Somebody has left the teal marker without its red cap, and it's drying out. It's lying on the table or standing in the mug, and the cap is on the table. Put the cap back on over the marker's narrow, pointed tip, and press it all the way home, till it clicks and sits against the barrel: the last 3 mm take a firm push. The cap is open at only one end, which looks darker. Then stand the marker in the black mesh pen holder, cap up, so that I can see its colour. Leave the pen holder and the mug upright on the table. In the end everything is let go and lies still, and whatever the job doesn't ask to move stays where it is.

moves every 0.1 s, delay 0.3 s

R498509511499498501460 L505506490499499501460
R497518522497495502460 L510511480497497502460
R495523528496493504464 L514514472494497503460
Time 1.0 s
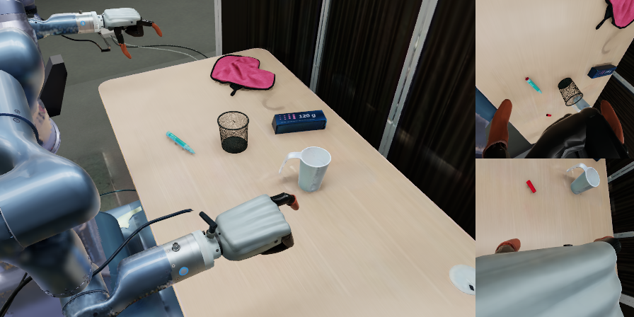C541 R510640362524575562582450528099e447573314 L427647549556576466582456536104e352570533

R495523528496492505482 L514515473494497503477
R496518522497494504493 L512512479495497502493
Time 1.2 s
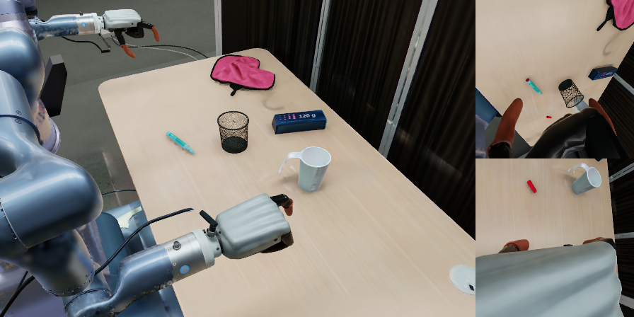C541 R510643365522576561582451531067e448574315 L428649547555577467582457537072e352571533

R497519522496493503500 L512513479495496503500
R496522525495492504500 L513516478495496504500
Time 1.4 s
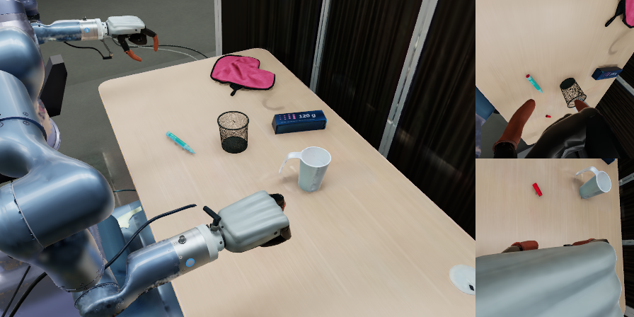C541 R509647371517578560581455536043e450576316 L430652542553577466583461540044e353574533

R496521526495491505500 L513516475494497503500
R496521526495491505500 L512517476494496503500
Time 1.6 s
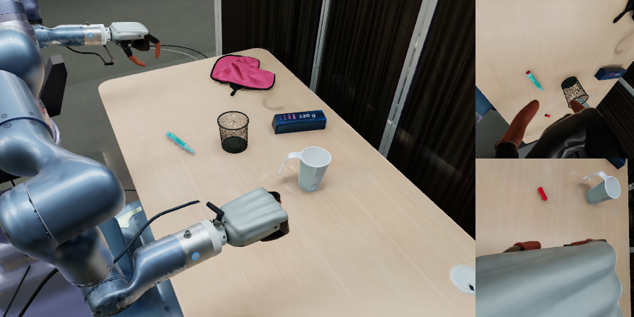C541 R509651375512580559581458541039e452577318 L432655538553578465582464543038e354576533

R496523526494491505500 L513518475493495503500
R495522525495491505500 L513517475493495503500
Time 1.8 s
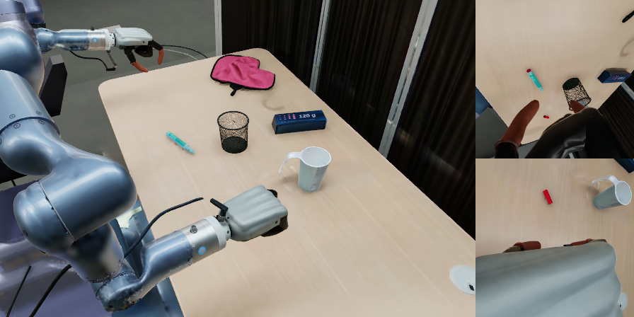C541 R507656382504583556579463549039e456578321 L435659533550578464582469547038e357581533

R497522525494490505500 L514518475493495504500
R496523527494490505500 L514520474493495504500
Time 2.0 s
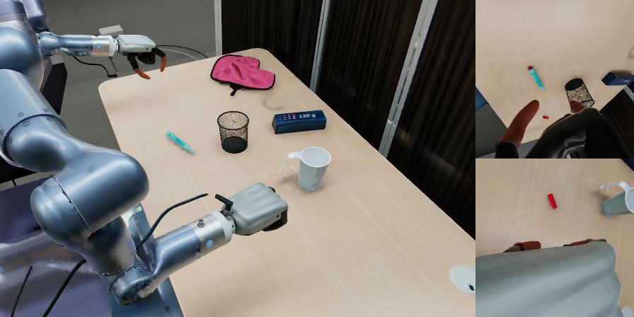C541 R507661387498585553577468555039e458579323 L437663528549579463581473551038e359586532

R496520524495491505500 L513518476494496503500
R496522523494491505500 L512520477494495504500
